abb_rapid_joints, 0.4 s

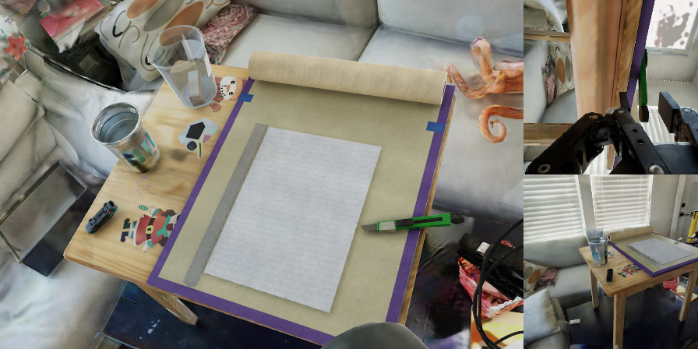R joints -47 35 -16 -107 75 68 -60, 464 -291 7, 58 81 0, -6 4 100, 34. Camera 151 -179 724, 51 26 -82, 13 -97 -22
MoveAbsJ [-46.7,35.0,-16.4,-106.9,75.1,68.4,-60.1], vmax, fine, tool0;
g_MoveTo 34.0;

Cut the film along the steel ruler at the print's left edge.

MoveAbsJ [-46.2,31.2,-16.9,-112.5,77.7,71.1,-55.9], vmax, fine, tool0;
g_MoveTo 33.8;
